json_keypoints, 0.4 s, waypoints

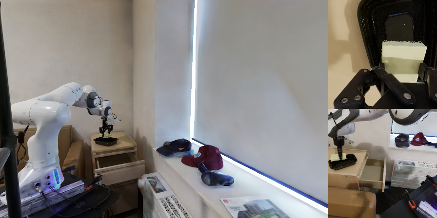R 719 379 70, 6 14 -99, -99 17 -3, 57. Camera -377 -814 531, 88 45 -13, 46 -89 1
{"arm": {"points": [712.2, 362.0, 188.5, 757.1, 372.5, 71.1, 680.9, 385.6, 68.6]}}

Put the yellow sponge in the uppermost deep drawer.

{"arm": {"points": [701.9, 349.3, 190.4, 723.9, 362.7, 71.7, 687.2, 369.3, 71.5]}}
